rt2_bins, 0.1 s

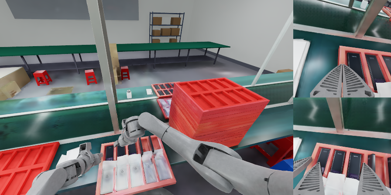R 371 156 121, 38 26 -89, 38 -92 -11, 120. L 340 318 44, 66 -4 -75, 19 -96 22, 0. Base. Camera -113 25 806, 83 -2 -55, -1 -100 1

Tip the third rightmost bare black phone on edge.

0 128 128 128 128 128 128 0 128 128 128 128 128 128 255 128 128 128
